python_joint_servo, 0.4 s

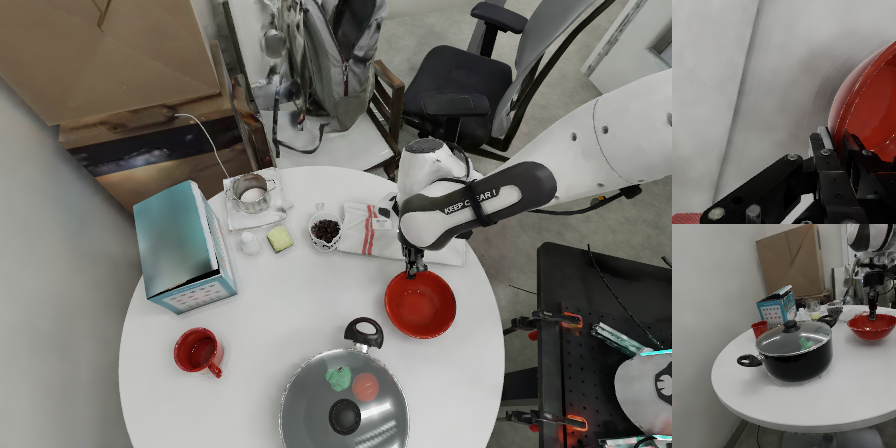R joints -31 37 9 -115 14 134 -57, 496 -150 62, -16 36 -92, -36 85 39, 10. Camera 602 178 888, 11 -45 -89, -97 -24 0
arm.servo_j([-0.545, 0.646, 0.150, -2.009, 0.242, 2.344, -0.999])
arm.gripper.move(0.010)

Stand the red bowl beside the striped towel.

arm.servo_j([-0.554, 0.621, 0.150, -2.104, 0.203, 2.406, -1.094])
arm.gripper.move(0.000)
